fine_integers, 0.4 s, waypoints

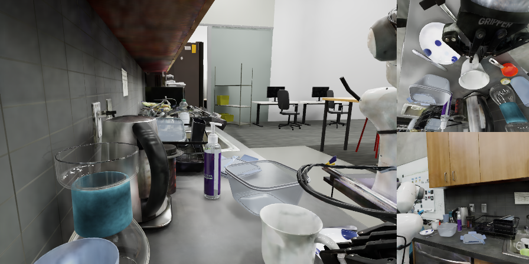R 496 435 69, 60 -60 -53, 72 70 1, 19. Camera 701 722 304, -4 -98 -19, -100 4 0
49577,43470,6947,8443,19875,-4553,1903

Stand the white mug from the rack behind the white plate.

49510,43234,6555,8225,19818,-4697,24
